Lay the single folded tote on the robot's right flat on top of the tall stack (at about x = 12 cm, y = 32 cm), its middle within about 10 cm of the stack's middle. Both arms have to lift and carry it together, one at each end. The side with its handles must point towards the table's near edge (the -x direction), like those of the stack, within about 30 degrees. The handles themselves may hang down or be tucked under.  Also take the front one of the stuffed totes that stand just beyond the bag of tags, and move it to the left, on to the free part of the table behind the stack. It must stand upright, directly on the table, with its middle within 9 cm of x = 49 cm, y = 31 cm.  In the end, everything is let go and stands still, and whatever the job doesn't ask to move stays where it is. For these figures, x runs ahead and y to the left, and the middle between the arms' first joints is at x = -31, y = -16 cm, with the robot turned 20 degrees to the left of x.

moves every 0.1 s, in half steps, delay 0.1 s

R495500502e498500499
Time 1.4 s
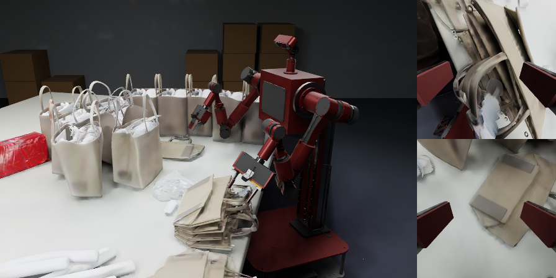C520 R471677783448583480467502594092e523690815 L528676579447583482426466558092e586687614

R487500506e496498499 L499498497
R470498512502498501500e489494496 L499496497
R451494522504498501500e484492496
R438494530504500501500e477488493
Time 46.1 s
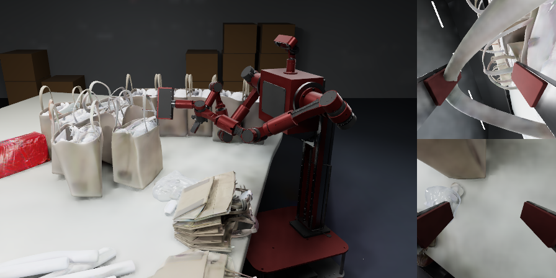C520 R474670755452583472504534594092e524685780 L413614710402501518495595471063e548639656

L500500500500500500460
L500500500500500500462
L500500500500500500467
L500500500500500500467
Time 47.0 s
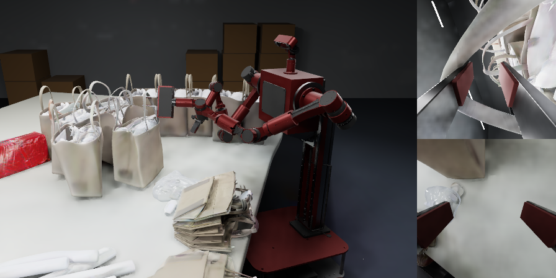C520 R474670755452583472504534594092e524685780 L414611709402501518496596471034e548639655

L511474498
L510474497
L507482498
L508482496
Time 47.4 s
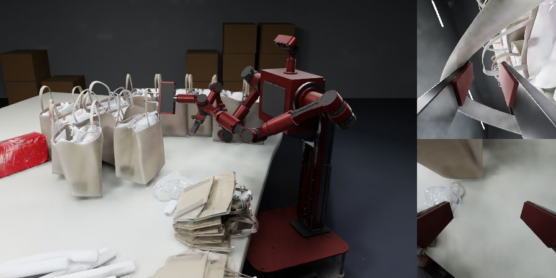C520 R474670755452583472504534594092e524685780 L416606709402501518496596471034e547639655

L511478493
L513474494
L513476494
L513476494
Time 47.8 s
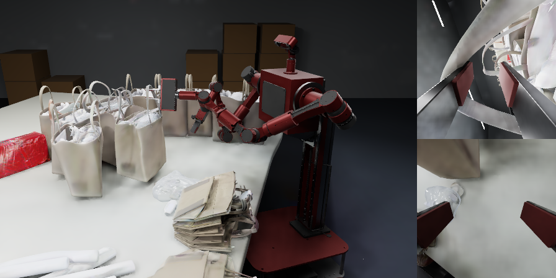C520 R474670755452583472504534594092e524685780 L418602707402501518496596471034e547639654

L513476494
L508482496
L509484493
L514480490
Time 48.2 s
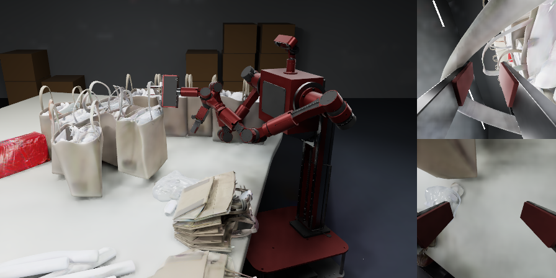C520 R474670755452583472504534594092e524685780 L421597706402501518496596471034e546638653

L514478490
L514478490
L515478489
L515476489
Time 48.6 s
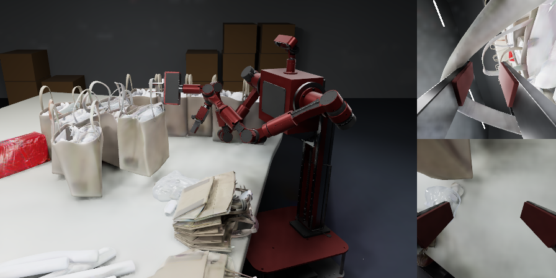C520 R474670755452583472504534594092e524685780 L424593704402501518496596471034e546639651

L509484493
L511484493
L514482490
L515480489
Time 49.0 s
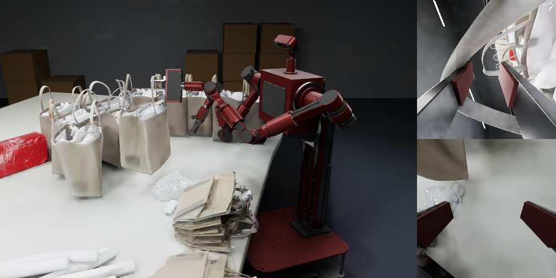C520 R474670755452583472504534594092e524685780 L426589702402502518496596471034e545638649

L515480489
L516478487
L516478487
L509486493
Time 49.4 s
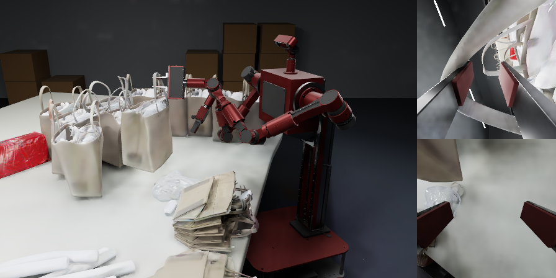C520 R474670755452583472504534594092e524685780 L429585699402502518496596471034e545638648

L503494497
hold
hold
hold
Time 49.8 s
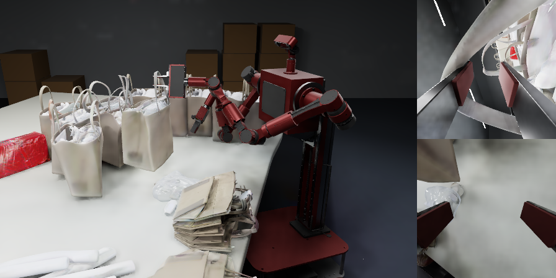C520 R474670755452583472504534594092e524685780 L430584699402501518496596471034e545638647

hold
L496500483500498500490e501502498
L483500432501494498490e502510488
L469502367501488498490e505520476
L462506311503484499490e508528467
L468514270503480499490e510534461
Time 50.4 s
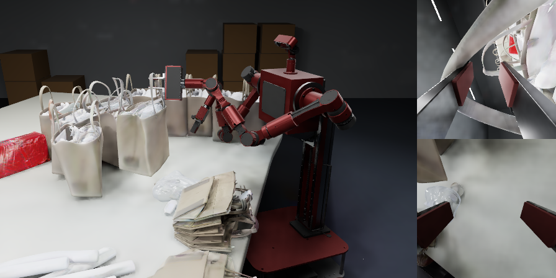C520 R474670755452583472504534594092e524685780 L426584679401502513498596471034e545641644

L483522248502476501490e513536460
L498530247502474501490e516534463
L513534270500474500490e514530469
L522528320499480502490e513524477
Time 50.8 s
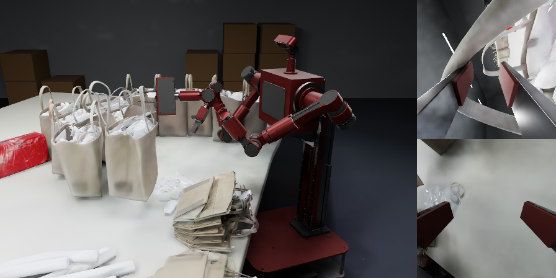C520 R474670755452583472504534594092e524685780 L423589627400502495504595470034e548647636

L517518391499488502490e507516486
L507508460e502506494
L500502494
hold
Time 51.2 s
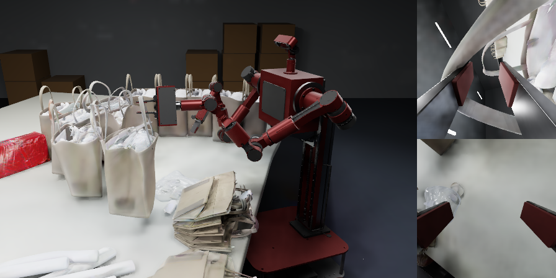C520 R474670755452583472504534594092e524685780 L426593607401502487506595470034e549650633

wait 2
L494510498
L489520496
L485524494
L485524494
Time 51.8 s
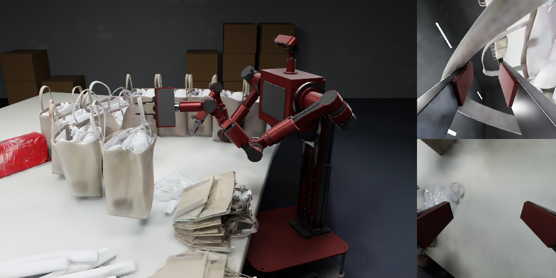C520 R474670755452583472504534594092e524685780 L424595607401501487505595470034e550651633

L486522493
L486524493
L485524494
L485522494
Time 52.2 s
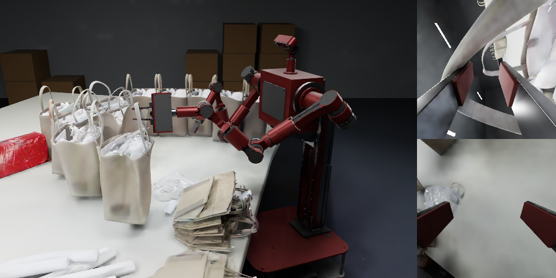C520 R474670755452583472504534594092e524685780 L421600606401501487505595470034e551652632

L489524496
L491526496
L491528496
L491528495
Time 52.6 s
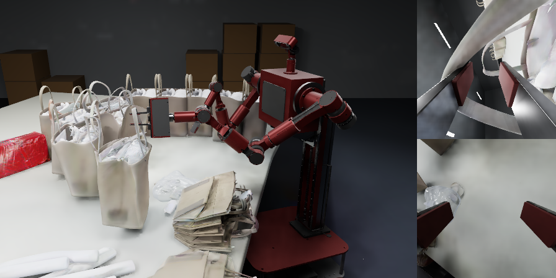C520 R474670755452583472504534594092e524685780 L419605605401501488505595470034e551654632

L491528495
L491528496
L491526496
L493524495
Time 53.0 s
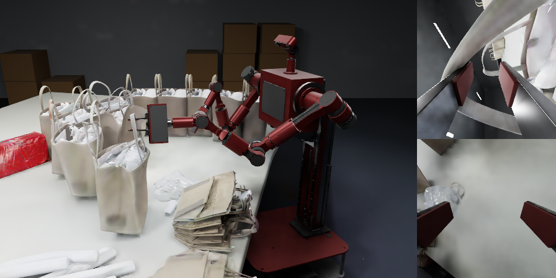C520 R474670755452583472504534594092e524685780 L417611605401501488505595470034e552655631

L497520497
L498514499
L500508500500500500540
L500502500500500500540
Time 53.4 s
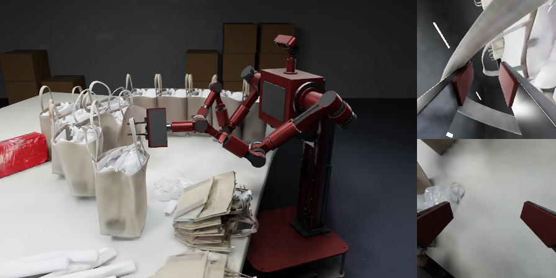C520 R474670755452583472504534594092e524685780 L416614604401501487505595471040e553656631

L500502500500500500540
L500500500500500500519
L500500500501500498509
hold
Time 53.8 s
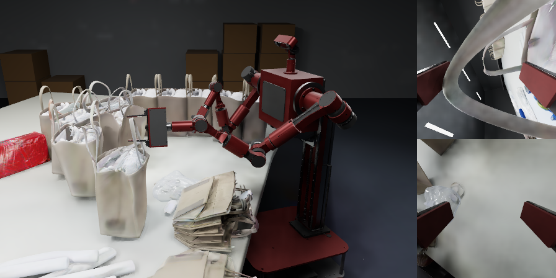C520 R474670755452583472504534594092e524685780 L416614604401501487505595471091e553657631

hold
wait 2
L513500500
L525500503
L526498503
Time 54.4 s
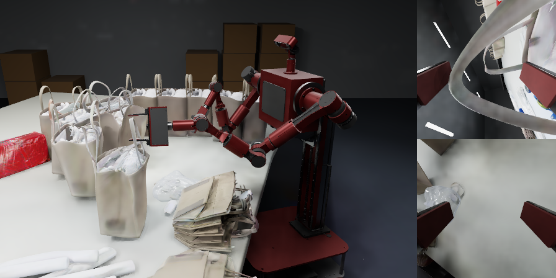C520 R474670755452583472504534594092e524685780 L418613604401501487504595470092e554657631

L526502503
L528500504
L528502504
L526502505
